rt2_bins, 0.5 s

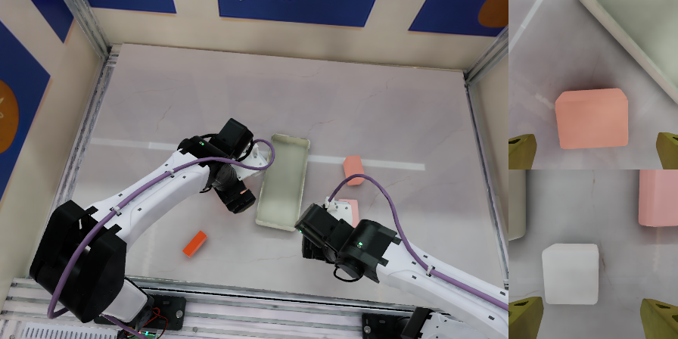R 172 -109 66, 21 -1 -98, -1 -100 0, 64. L 295 119 69, 14 -18 -97, -78 -62 0, 83. Camera 40 59 802, 38 2 -92, 8 -100 1

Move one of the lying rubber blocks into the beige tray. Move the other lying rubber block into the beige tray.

0 133 138 128 128 128 128 79 128 130 123 129 128 137 25
